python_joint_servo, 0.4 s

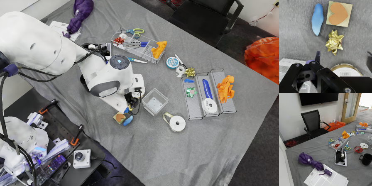R joints -30 14 4 -142 -2 157 -28, 428 -205 97, 0 0 -100, -5 100 0, 78. Camera 166 -514 985, 35 29 -89, 64 -77 0
arm.servo_j([-0.529, 0.251, 0.078, -2.484, -0.027, 2.743, -0.492])
arm.gripper.move(0.078)

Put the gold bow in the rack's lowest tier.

arm.servo_j([-0.514, 0.342, 0.063, -2.467, -0.040, 2.819, -0.464])
